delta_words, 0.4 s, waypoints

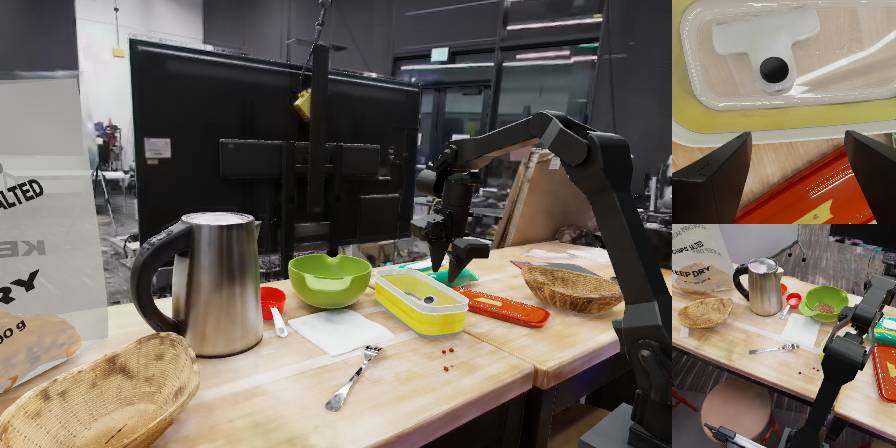R 235 237 811, -6 100 5, -30 -7 95, 54. Camera 339, 1 18 98, 100 -5 0

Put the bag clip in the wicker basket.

R left 30 down 5 near 24 tipnear 4 ccw 12 close 1
